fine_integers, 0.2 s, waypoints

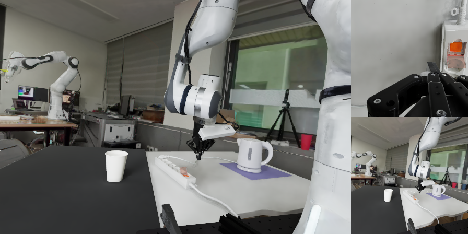R 507 25 121, 33 -12 -94, -10 98 -16, 0. Camera -168 338 311, 96 -27 -4, -27 -96 10
50737,2495,12117,-1849,27970,-2070,0

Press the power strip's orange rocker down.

51003,5766,11283,-2369,27832,-2718,1
